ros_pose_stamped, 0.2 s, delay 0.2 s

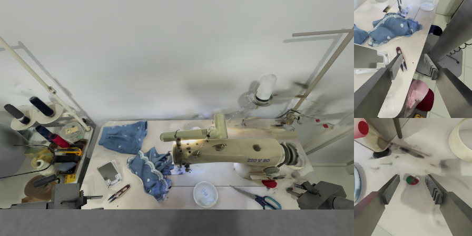R 279 -480 25, 50 28 -82, 49 -87 1, 42. L 204 323 128, 24 -66 -71, -94 -33 -1, 37. Base. Camera 80 -2 823, 60 4 -80, 1 -100 -4
right_pose: {position: {x: 0.2788, y: -0.4795, z: 0.0245}, orientation: {x: -0.922, y: -0.244, z: -0.293, w: 0.074}}
right_gripper: {position: 0.0417}
left_pose: {position: {x: 0.2036, y: 0.3231, z: 0.1284}, orientation: {x: 0.754, y: -0.535, z: 0.313, w: 0.217}}
left_gripper: {position: 0.0367}
base: {forward: 0.0000, left: 0.0000, turn_left: 0.000}

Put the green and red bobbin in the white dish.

right_pose: {position: {x: 0.2818, y: -0.4766, z: 0.0188}, orientation: {x: -0.921, y: -0.244, z: -0.293, w: 0.074}}
left_pose: {position: {x: 0.2036, y: 0.3231, z: 0.1285}, orientation: {x: 0.754, y: -0.534, z: 0.313, w: 0.217}}
left_gripper: {position: 0.0364}
